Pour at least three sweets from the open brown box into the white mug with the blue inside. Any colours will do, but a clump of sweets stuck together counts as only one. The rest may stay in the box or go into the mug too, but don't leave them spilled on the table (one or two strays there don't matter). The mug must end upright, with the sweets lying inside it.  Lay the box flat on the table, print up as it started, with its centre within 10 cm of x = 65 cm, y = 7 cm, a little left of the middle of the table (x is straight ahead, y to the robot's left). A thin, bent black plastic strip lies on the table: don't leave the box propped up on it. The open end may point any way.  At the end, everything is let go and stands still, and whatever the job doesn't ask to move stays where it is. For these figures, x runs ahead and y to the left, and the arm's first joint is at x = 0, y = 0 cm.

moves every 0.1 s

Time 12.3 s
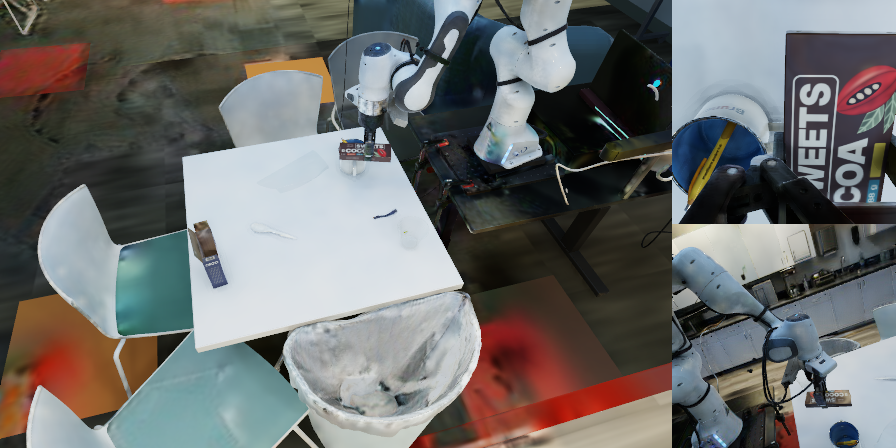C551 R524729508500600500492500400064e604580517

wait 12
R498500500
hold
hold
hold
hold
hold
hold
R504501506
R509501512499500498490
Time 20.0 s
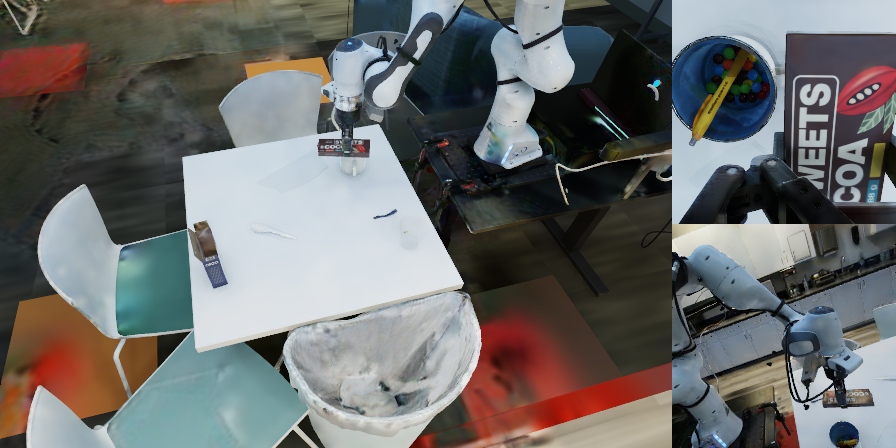C551 R507727511502600501493501400064e595585514

R500501496
R500501497
hold
hold
hold
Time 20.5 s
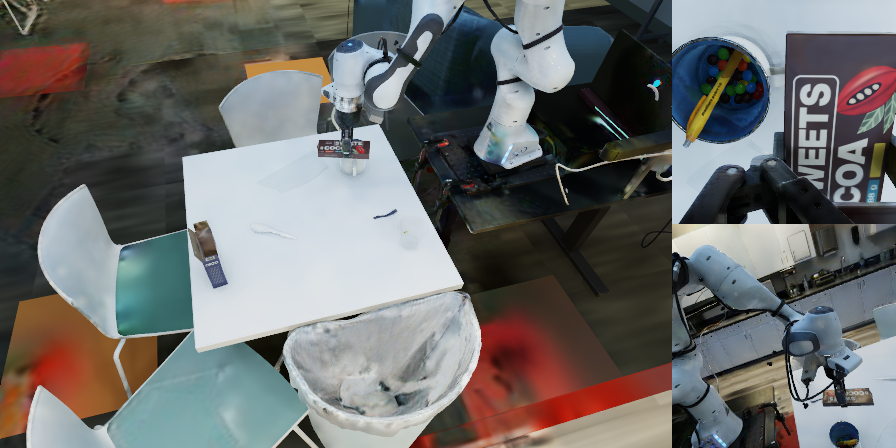C551 R507728510501600500492500400064e595585513

hold
hold
R498502494500499501490
R495503488
R489505477500497500490
R484507469500496500490
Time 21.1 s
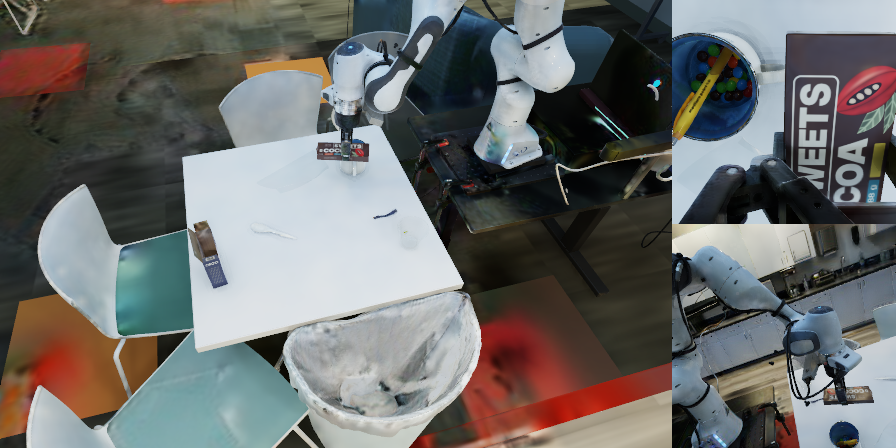C551 R506728507500600500494500400064e594586512

R478509463500495500490
R475510461500495499490
R474511461500495499490
R473511462501495499490
R474512462501495498490
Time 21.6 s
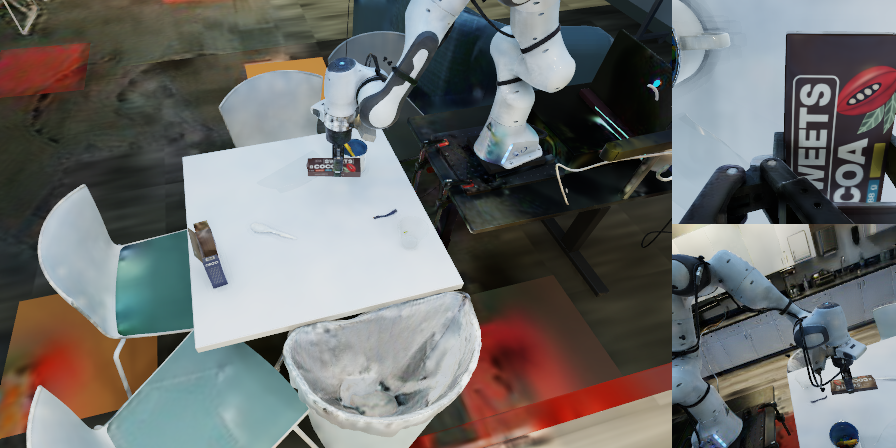C551 R498731492498600499500499400064e588591506

R475512462501495497490
R476516463501495497490
R477520464501495497490
R479527468501495497490
R481533472501496497490
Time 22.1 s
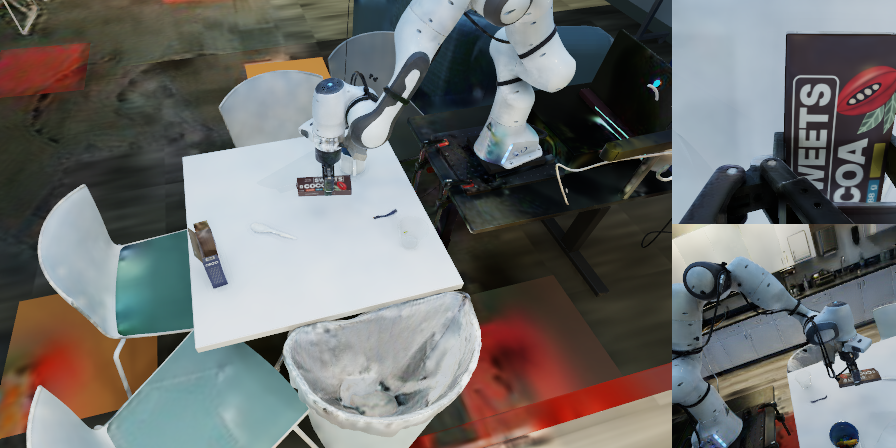C551 R491738477498600500507500400064e581598499

R484539479501497497490
R486543484500498498490
R489545490
R490543494
R491533498
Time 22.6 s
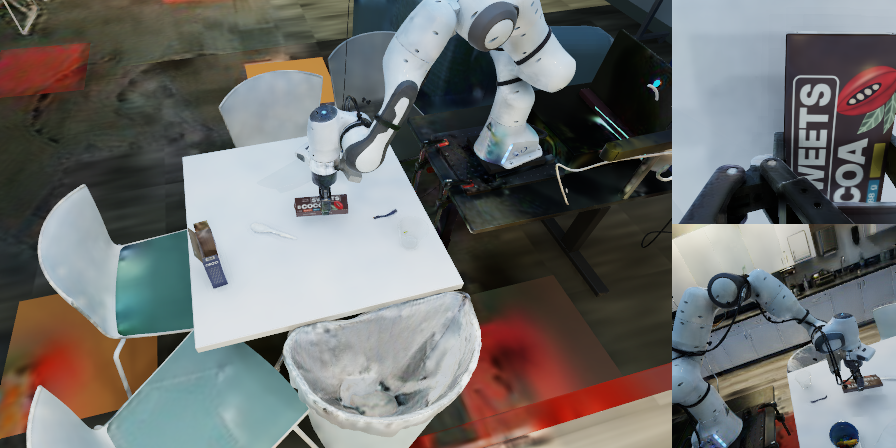C551 R489753472500600500508500400064e574609494

R491527500
R492522500
R492519501
R493514501
R494512501
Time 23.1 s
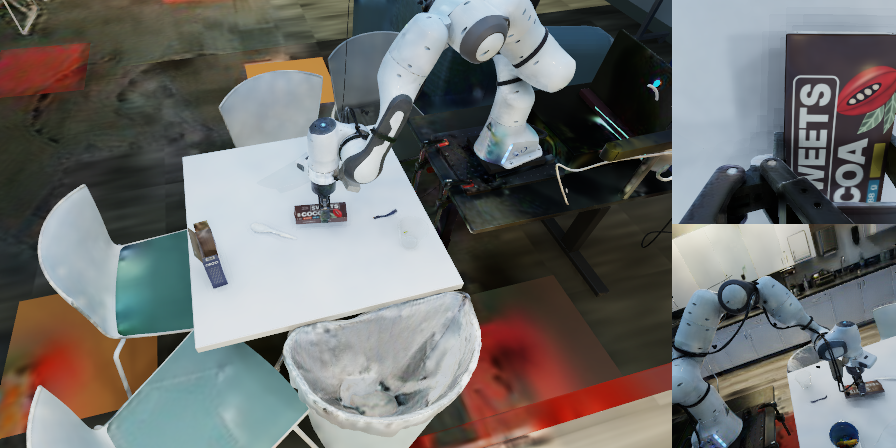C551 R488761472500600501508501400064e571615492

R494511500
R495510500
R495510501
R495508501
R495508501
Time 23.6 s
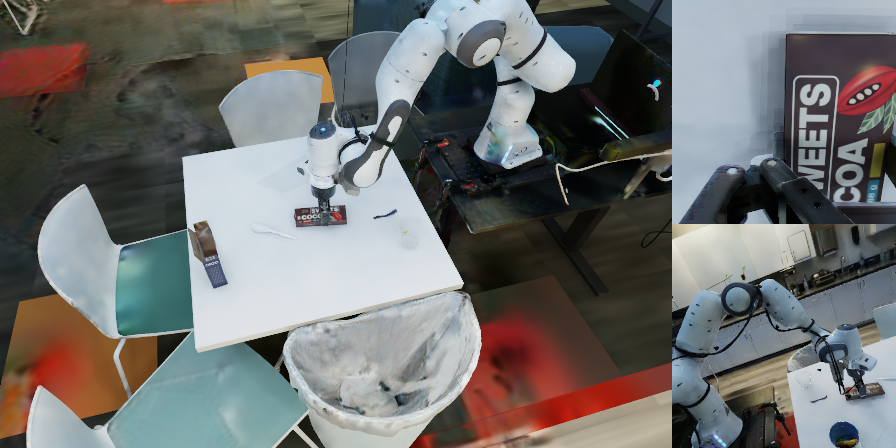C551 R488764472500600501508501400064e569617492

R495508501
R495506501
R496506501
R496506501499498499524
R496506501499498499524
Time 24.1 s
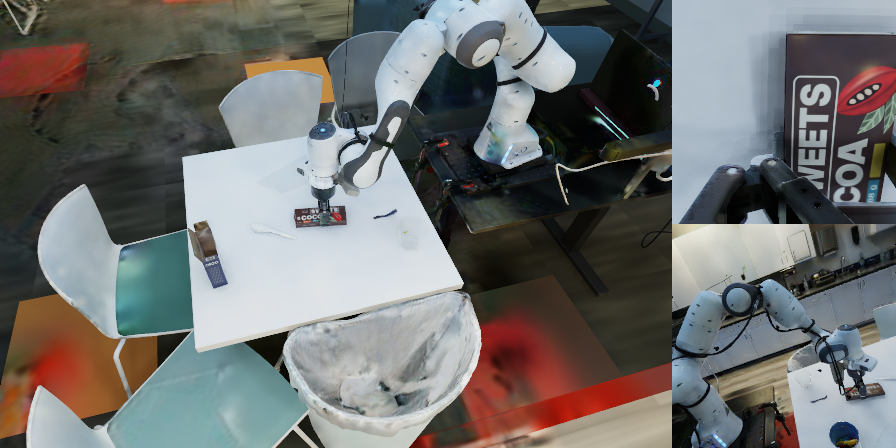C551 R488765472500600501508501400067e569618492

R496506501499498499524
R496505501499498499518
R496503502499498499509
R497500501
R499498501
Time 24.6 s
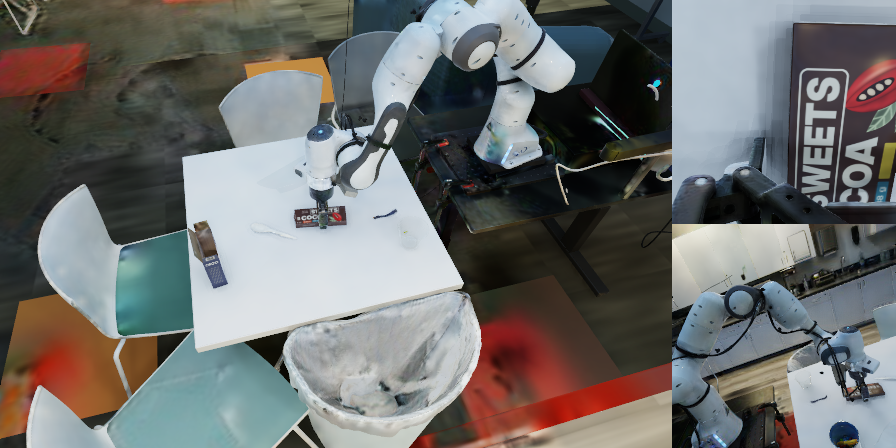C551 R487767472500600500509500400088e568620492

R501498500
R503498499
R503498499
R503498500
R502498501
